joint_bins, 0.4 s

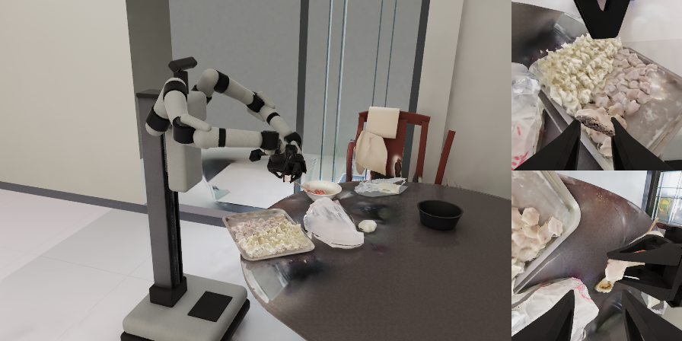R joints -56 45 -48 -86 -32 -67 -45, 446 -83 214, -2 55 -84, -4 84 55, 39. L joints -52 41 -68 -85 42 -11 -49, 455 -19 161, -4 -91 -41, -100 6 -3, 25. Camera 906 -1659 820, -32 88 -34, 94 34 0

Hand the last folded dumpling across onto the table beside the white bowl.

118 132 122 126 123 119 117 114 118 121 129 140 110 130 113 66
